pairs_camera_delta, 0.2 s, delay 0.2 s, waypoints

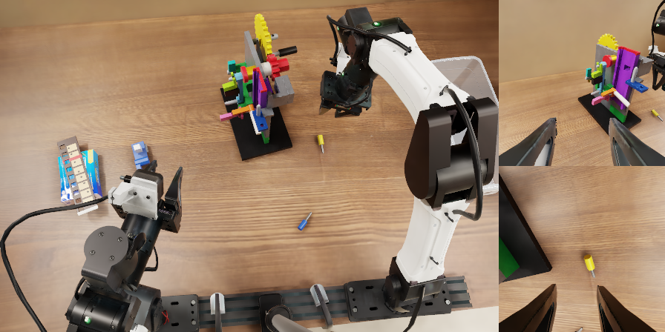R 176 -120 897, -21 37 90, 97 19 15, 34. L -141 9 691, 26 -84 48, 97 24 -11, 44. Camera 891, -1 -37 -93

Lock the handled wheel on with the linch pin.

R: position x=+0 y=+25 z=+21 rotation rx=+1.7 ry=+3.8 rz=-12.7 grip=-1 | L: position x=+0 y=+0 z=-1 rotation rx=+0.0 ry=-0.2 rz=-0.1 grip=+1
